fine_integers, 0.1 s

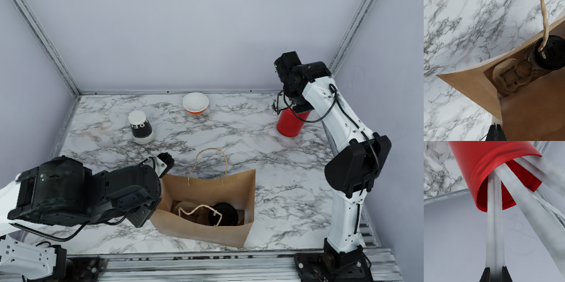R 474 -379 237, 41 -58 -70, 90 13 42, 10. L 121 96 300, 40 -28 -87, -65 -76 -6, 2. Camera -85 -34 827, 56 -2 -83, -2 -100 1
47440,-37893,23732,16731,16613,-1562,1021,12082,9589,30050,27334,-10419,7458,176

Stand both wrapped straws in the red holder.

47952,-37650,21908,16834,17000,-1702,2126,12058,9615,30056,27330,-10420,7455,0
